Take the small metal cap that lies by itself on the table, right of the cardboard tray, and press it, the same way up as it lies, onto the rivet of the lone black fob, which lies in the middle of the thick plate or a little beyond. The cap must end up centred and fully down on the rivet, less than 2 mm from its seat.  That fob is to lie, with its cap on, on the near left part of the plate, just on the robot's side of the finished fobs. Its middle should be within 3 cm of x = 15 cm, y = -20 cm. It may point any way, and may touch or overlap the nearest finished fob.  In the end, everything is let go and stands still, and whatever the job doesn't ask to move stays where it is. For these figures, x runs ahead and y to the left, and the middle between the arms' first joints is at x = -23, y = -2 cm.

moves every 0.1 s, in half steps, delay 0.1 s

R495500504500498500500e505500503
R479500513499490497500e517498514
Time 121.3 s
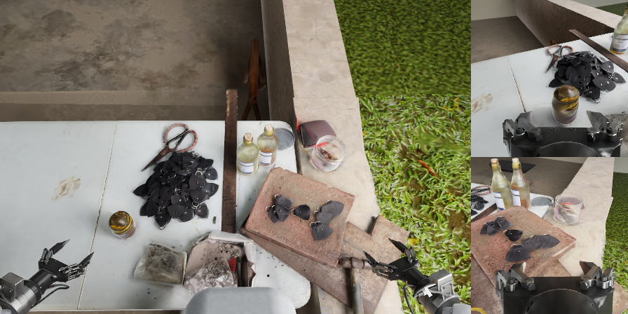C562 R605754311469559575592499539088e603725170 L386753309530558576593500463088e390719166

R454498525500480493500e536494529
R432498533499472487500e549490545
R408498537498462484500e562488561
R389500536498454482500e570482579
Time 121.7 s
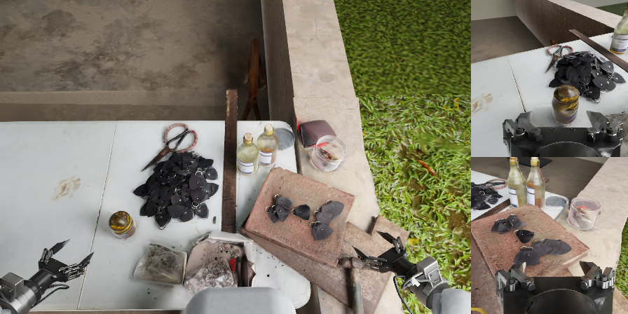C562 R595754316461561569584493553088e610723177 L386753309530558576593500463088e390719166

R378504531499448480500e573476593
R366506520498442477500e573468607
R363512506499438473500e570462622
R362516494499436470500e560456632
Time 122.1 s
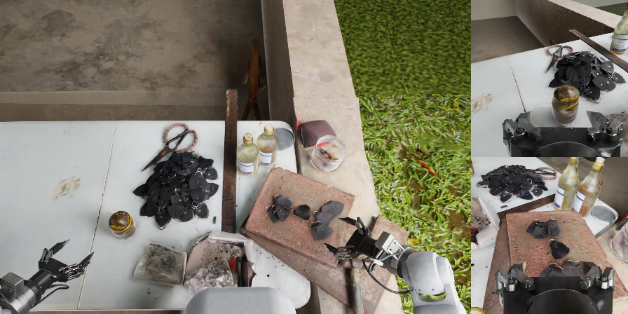C562 R569755322449570550556483581088e625717197 L386753309530558576593500463088e390719166

R369522479498434467500e549448642
R379526464499432466500e536440647
R393532454500432464500e520436649
R409536446501434462500e503434649
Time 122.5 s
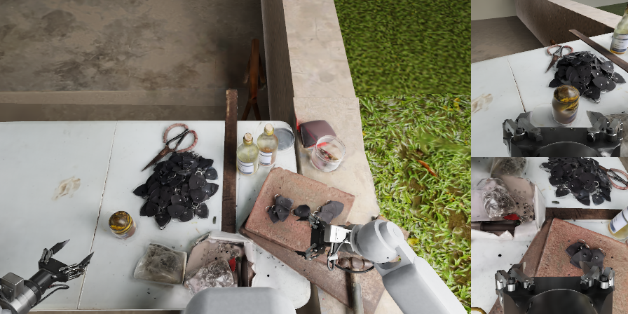C562 R543760317450583524506476597088e634706227 L386753309530558576593500463088e390719166

R427538441501436462500e487434644
R445538439501438462500e473428636
R464534442501442462500e461430626
R478532447502446465500e453436613
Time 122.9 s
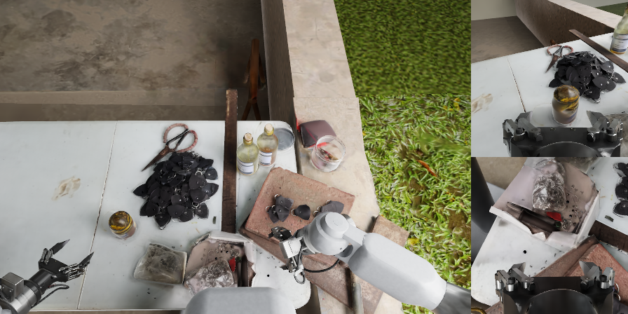C562 R529767306468595505457481588088e631692256 L386753309530558576593500463088e390719166

R488530453502450468500e448440598
R497526462503456471500e447448582
R503520471503462473500e450456567
R506514477503470481500e456464550
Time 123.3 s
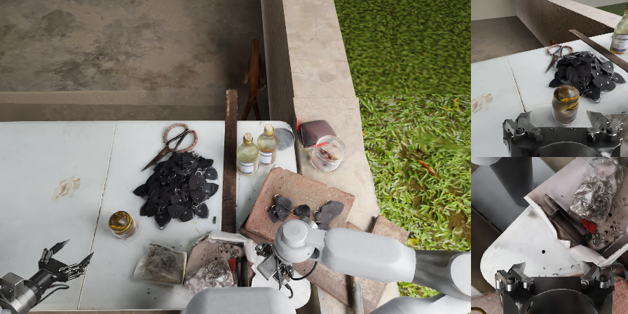C562 R527773297490600500426493567088e621680276 L386753309530558576593500463088e390719166

R505510482502478487500e468474534
R504506491501488491500e479486520
R502502497501496496500e491494510
hold
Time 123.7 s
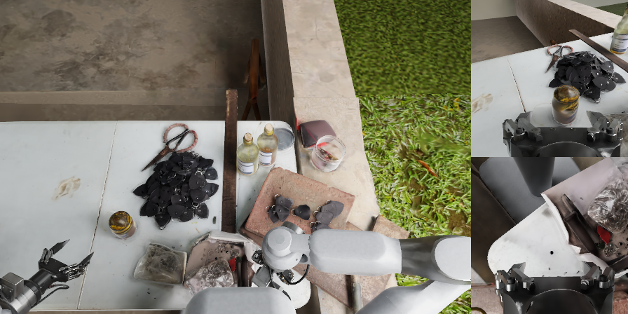C562 R527775294499600500418499557088e615676282 L386753309530558576593500463088e390719166

hold
hold
hold
R500512500500500500460
R499524502500500500460
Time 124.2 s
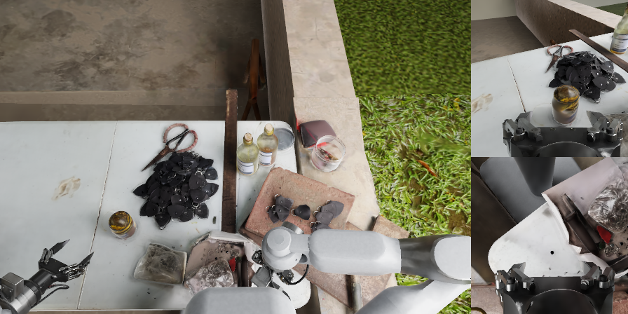C562 R528775294499600500418499557082e614675283 L386753309530558576593500463088e390719166

R498530499500500500460
R497530501500500500460e484486513
R498528499498500499470e481482514
R502516501498500499484
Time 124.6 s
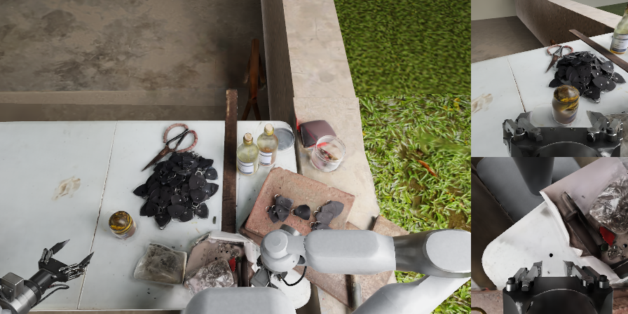C562 R527781294499600500418499557026e613675285 L386753309530558576593500463088e390719166

R501514503
R501518503
R501520503
R501518503
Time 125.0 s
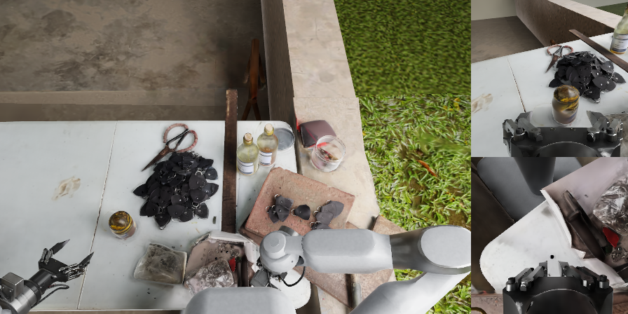C562 R527784294499600500417499556017e611675287 L386753309530558576593500463088e390719166

R501518503e490494508
R501516503e490492508
R502512504
R501510503
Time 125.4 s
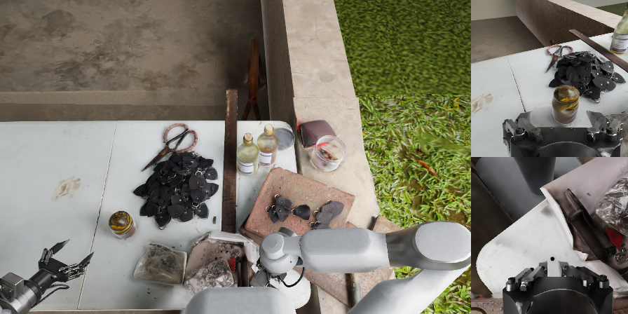C562 R527788294499600500418500557017e610675288 L386753309530558576593500463088e390719166

R501512503
R501512503
R501510503
R501510503
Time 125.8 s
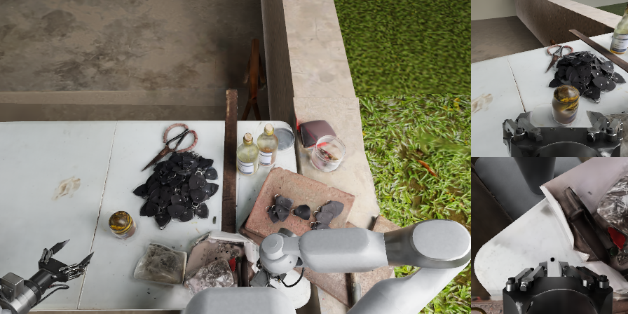C562 R527790294499600500418500557017e609676289 L386753309530558576593500463088e390719166

R499510504
R501510503e491492506
R501512503e491490506
R502510504
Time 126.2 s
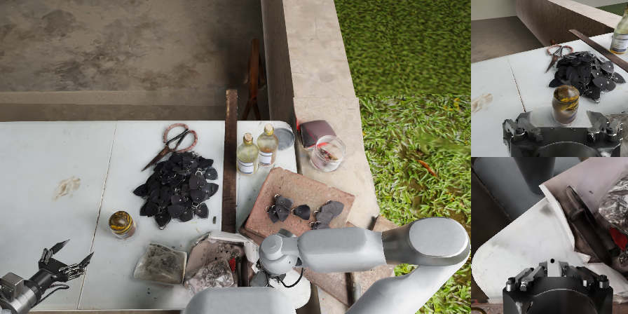C562 R527792294499600500418499557017e608676290 L386753309530558576593500463088e390719166

R502510504
R499510504
R501506503
hold
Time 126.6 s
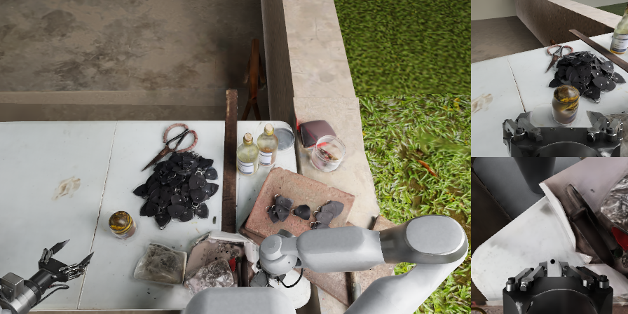C562 R527794294499600500418500557017e608676291 L386753309530558576593500463088e390719166

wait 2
R501504503
R501508503
R500510500
R500510500
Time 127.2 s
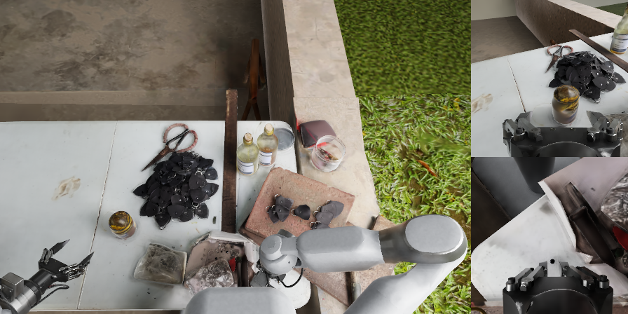C562 R527795295499600500418499557017e607676291 L386753309530558576593500463088e390719166

R500510500
R501510503
R501510503e490492508
R499508502e488490507
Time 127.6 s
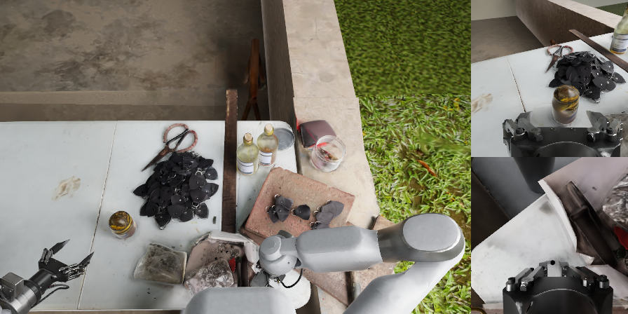C562 R527796295499600500418500557017e607677292 L386753309530558576593500463088e390719166

R501508503
R501508503
R501508503
R501508503
R501508503
R501508503
R501508503
R501508503
R501508503
R501508503
R501508503
R501508503
R501508503
R501508503502500501492
R501508503502500501491
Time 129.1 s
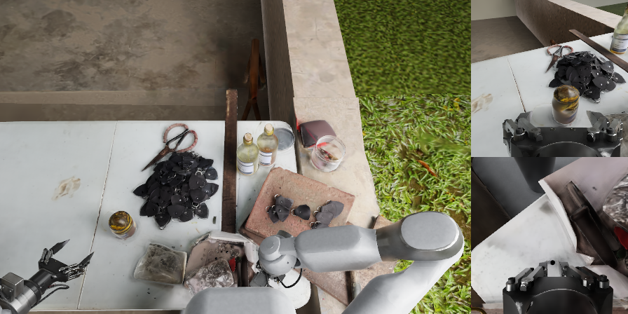C562 R527796295500600500417500556015e606675293 L386753309530558576593500463088e390719166

R502506501500500500494
hold
R500502500
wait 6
R501490503e502490494
R501458506e503466478
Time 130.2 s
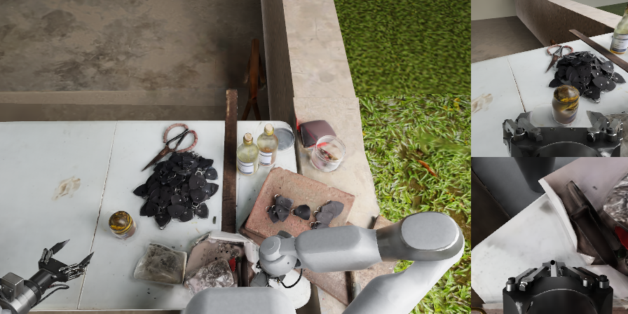C562 R527796295499600500417499556007e606674292 L386753309530558576593500463088e390719166

R500422507e505440460
R498404506e507430447
R497412501e507436447
R496440499e504458462
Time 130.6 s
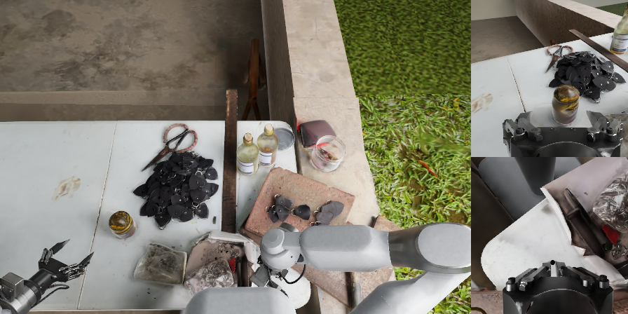C562 R528781295500600499418500557007e607664285 L386753309530558576593500463088e390719166

R498474499e502484482
R499494497
hold
hold
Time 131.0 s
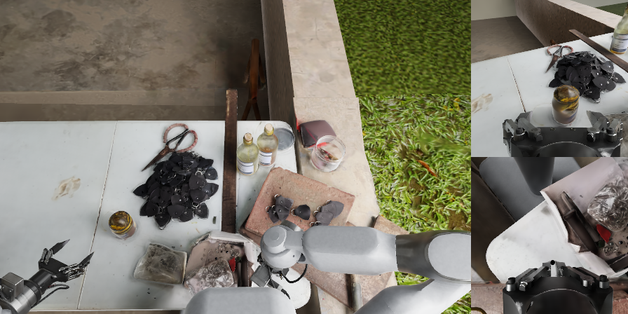C562 R527776295500600500418499557007e607660281 L386753309530558576593500463088e390719166

hold
R500498510e501500498
R504498544501500503500e501500498
R513498591499502504500e501498498
R534498629e500498500
R558496653502506501500e500498500
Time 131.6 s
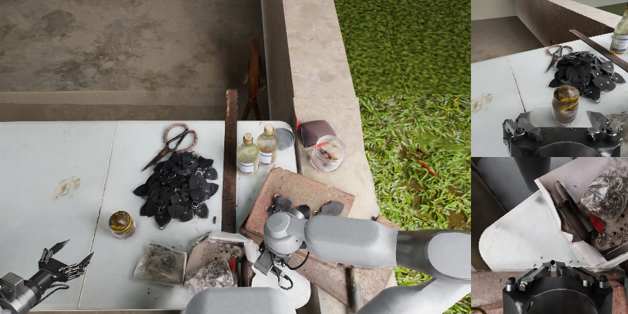C562 R529776306497600499417498555007e608660281 L386753309530558576593500463088e390719166

R582494657e501498498
R602492649e501498498
R608488629503504495500e501498498
R596488597504504493500e501498498
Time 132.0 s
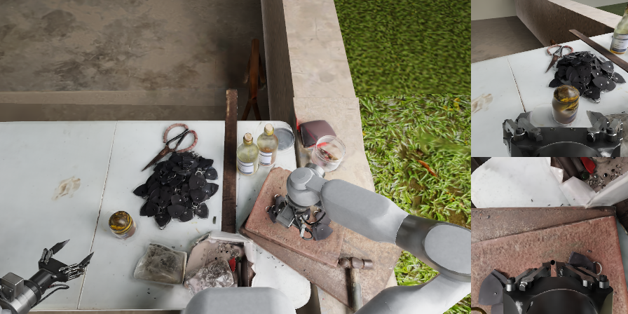C562 R546775335497600499417498556007e607660281 L386753309530558576593500463088e390719166

R563492557e501498498
R529496525e501498498
R509498508
hold
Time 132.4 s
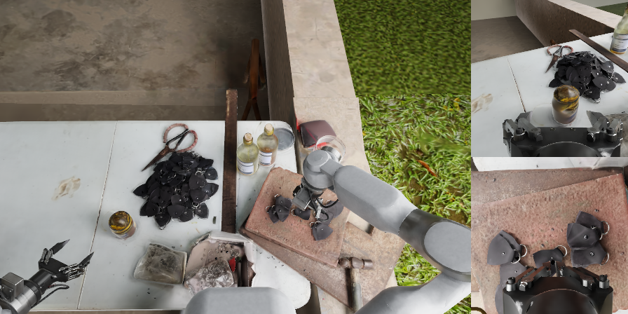C562 R556773345499600500418499557007e607660280 L386753309530558576593500463088e390719166

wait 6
R500506500
R498512499
R497516498
R498516496
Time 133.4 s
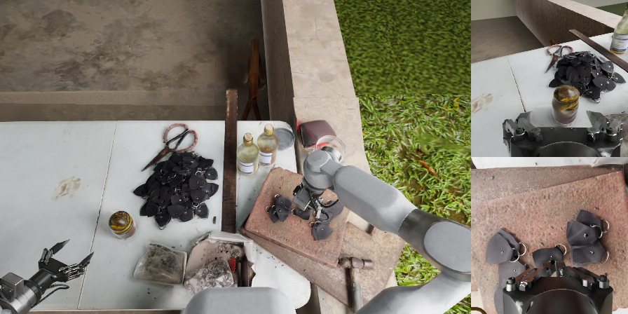C562 R556774345499600501418499557007e608660281 L386753309530558576593500463088e390719166

R498514496
R498514496
R498510496
R499510494
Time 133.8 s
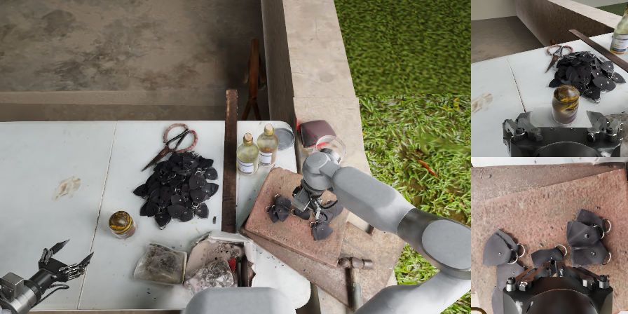C562 R556776345499600501418499557007e607661282 L386753309530558576593500463088e390719166

R498512496
R499514494
R499512494
R498512496
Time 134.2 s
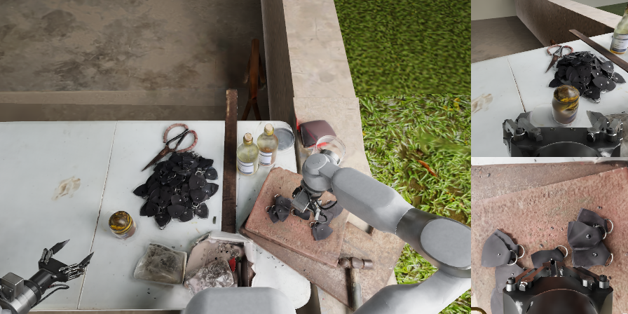C562 R556778345499600501418499557007e607661282 L386753309530558576593500463088e390719166

R498510496
R498510496
R498512496
R498514496
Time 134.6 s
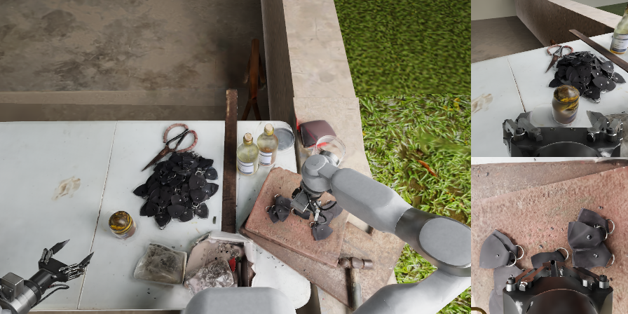C562 R556780345499600501418499557007e607662283 L386753309530558576593500463088e390719166

R498510496
R499506497
R499504497
R499504494
R499504494
R499504497
R499504497
R499504497
R499504497
R499504497
R499504497
R499504497
R499504497
R499504497
R499492497
R499480497
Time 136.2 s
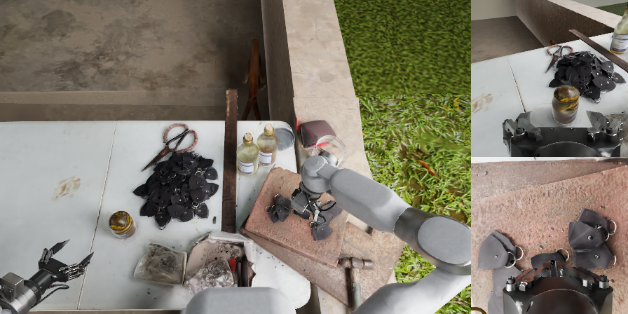C562 R556781345499600501418499557007e607662283 L386753309530558576593500463088e390719166

R499470497
R497466501
R497472501
R496484502
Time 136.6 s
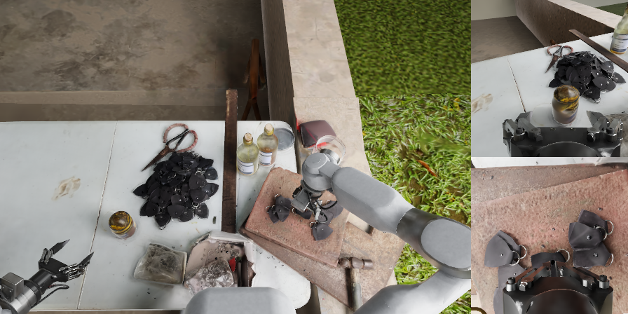C562 R556776345500600500418500557007e607660282 L386753309530558576593500463088e390719166

R497492501
R497494501
R497494501
R497494501
R497496501
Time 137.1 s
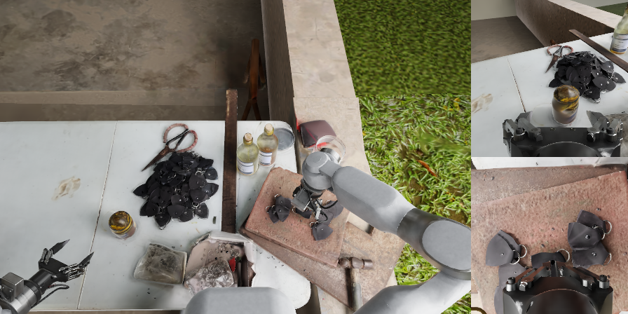C562 R556775345500600500418500557007e607660281 L386753309530558576593500463088e390719166

hold
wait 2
R491498492
R485496483
R480496479
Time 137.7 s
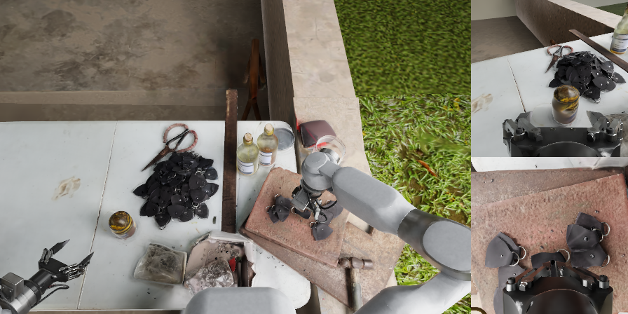C562 R555775344499600501418499557007e607660281 L386753309530558576593500463088e390719166

R480498479
R479498478
R479498478
R479496478
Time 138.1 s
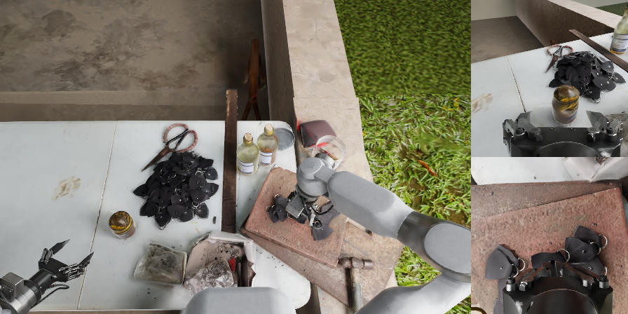C562 R551774339499600501418499557007e607659280 L386753309530558576593500463088e390719166

R482498483
R482502483
R482506480
R482506480
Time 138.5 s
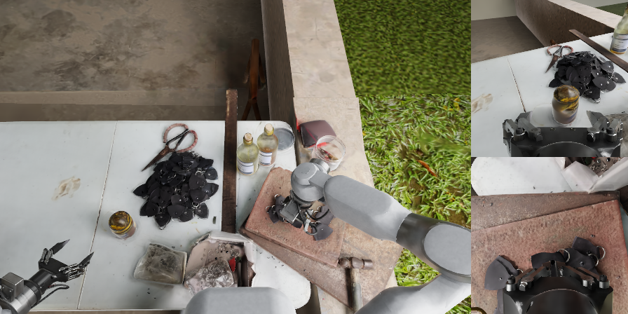C562 R547774335499600500418499557007e606658280 L386753309530558576593500463088e390719166

R482506483
R484506484
R486506485
R487506487
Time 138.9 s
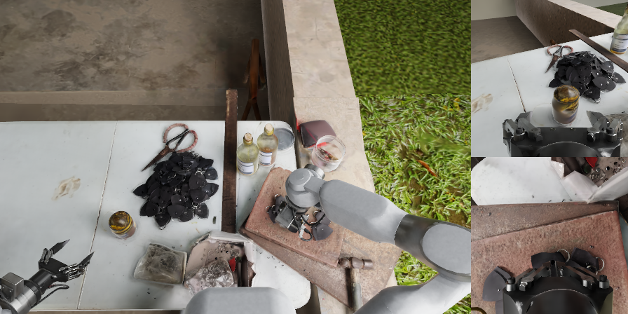C562 R544775332499600501418499557007e606657280 L386753309530558576593500463088e390719166

R486506488
R488506489
R491506489
R491504492
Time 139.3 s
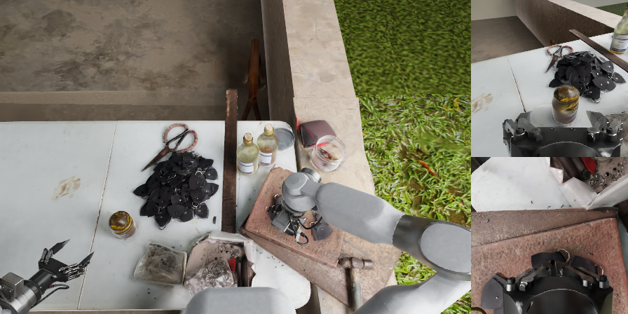C562 R542776330499600501418499557007e605657281 L386753309530558576593500463088e390719166

R491504492
R494504494
R496508495
R497510498
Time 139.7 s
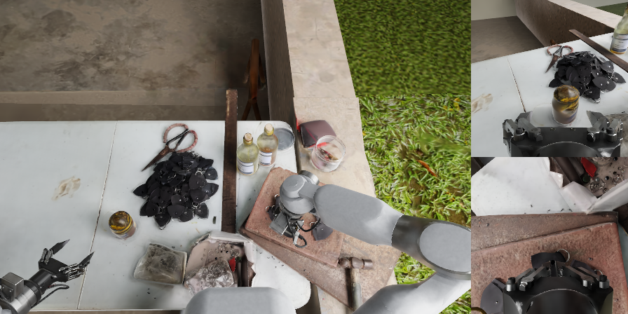C562 R541776329499600501418499557007e605657281 L386753309530558576593500463088e390719166

R498510496
R498510496
R498512496
R498512496
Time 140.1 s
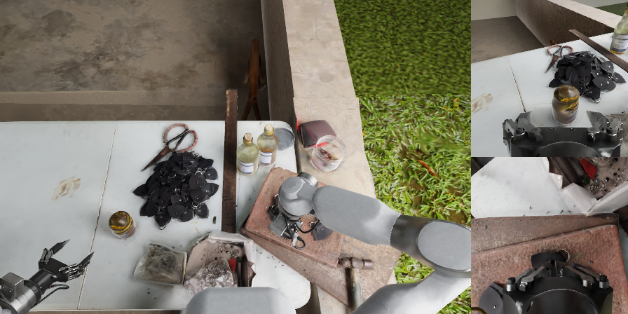C562 R540778328499600501418499557007e604657282 L386753309530558576593500463088e390719166

R498512496
R497512498
R499512497
R501508498
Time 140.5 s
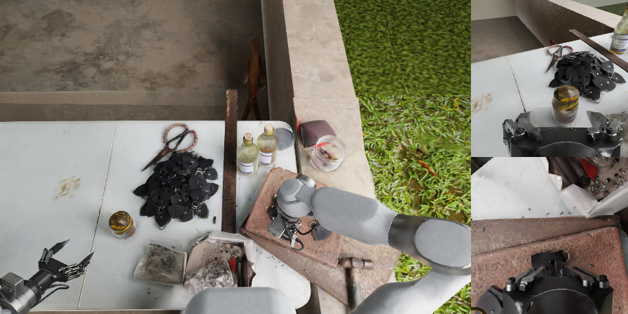C562 R539779327499600501418499557007e604657283 L386753309530558576593500463088e390719166

R501504498
hold
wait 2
R500502500500498500508
R500500500500498500508
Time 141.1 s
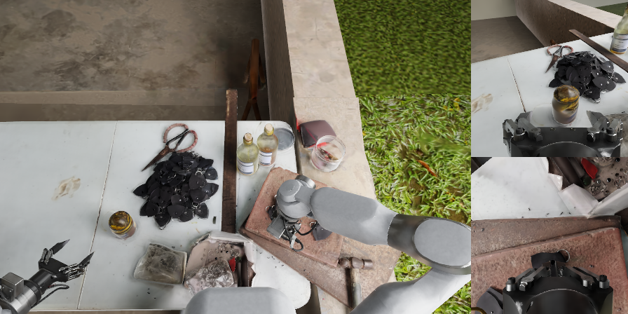C562 R539780327499600501418499557008e604658283 L386753309530558576593500463088e390719166

R500500500500500500506
R500498500500500500505
R497486501500500500515
R499476502500500500514
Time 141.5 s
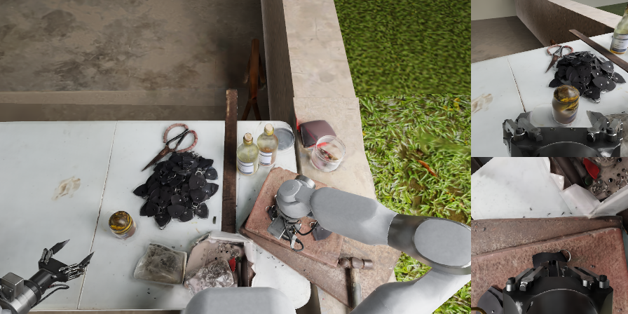C562 R539780327500600500418500557015e604657283 L386753309530558576593500463088e390719166

R498468503500500500509
R497468505
R498468506502500501527
R498466506502500501527
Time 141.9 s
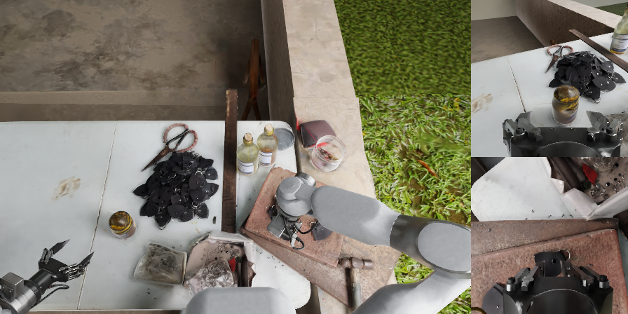C562 R539775326500600500417500556030e604655281 L386753309530558576593500463088e390719166

R498466506502502501518
R500466507502502501505
R500466507
R497466508
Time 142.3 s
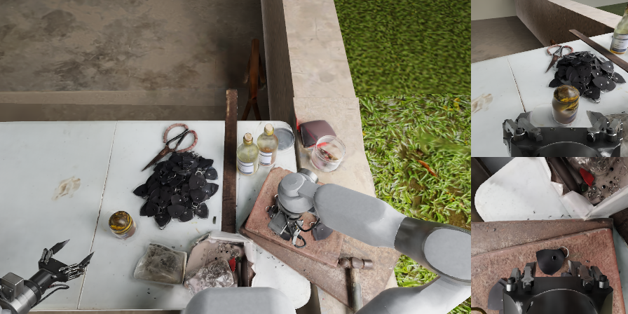C562 R539769326500600500418500557052e604654279 L386753309530558576593500463088e390719166

R498478506
R498490506
R499496504
R499496504
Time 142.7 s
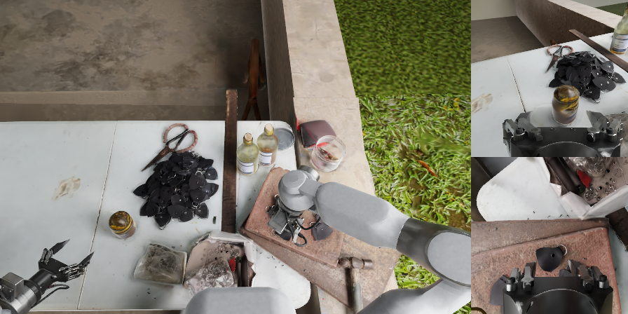C562 R539766327500600500418500557053e605653277 L386753309530558576593500463088e390719166

R499496504
R499496504
R499496502
hold
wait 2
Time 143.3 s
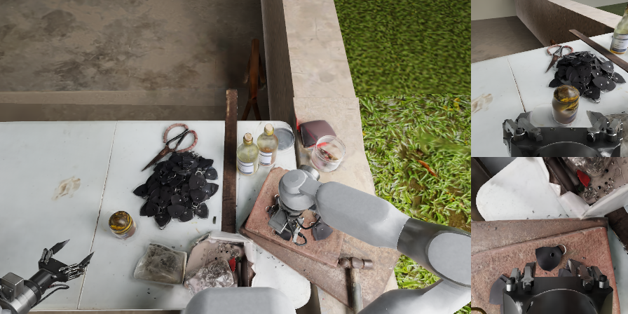C562 R539765327500600500418500557053e605653277 L386753309530558576593500463088e390719166

hold
hold
hold
hold
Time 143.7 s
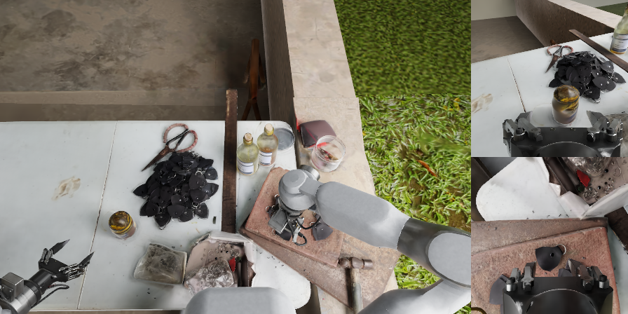C562 R539765327500600500418500557053e605653277 L386753309530558576593500463088e390719166

hold
hold
hold
hold
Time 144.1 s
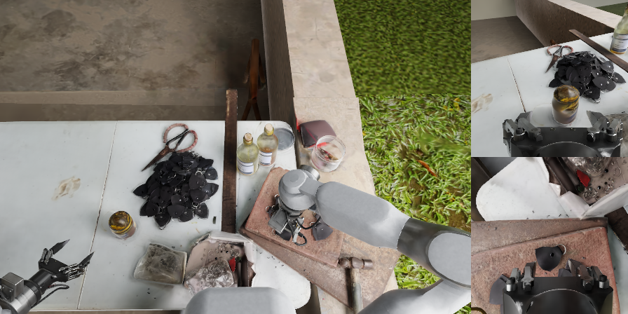C562 R539765327500600500418500557053e605653277 L386753309530558576593500463088e390719166

hold
hold
hold
hold
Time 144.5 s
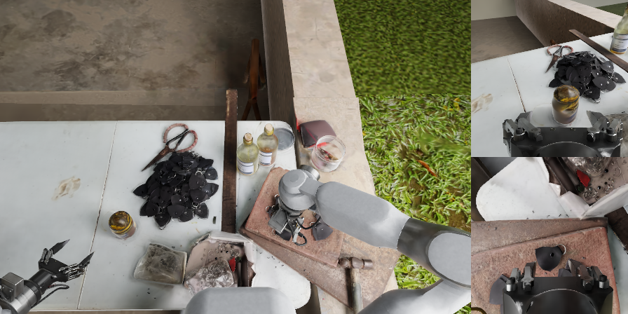C562 R539765327500600500418500557053e605653277 L386753309530558576593500463088e390719166

done
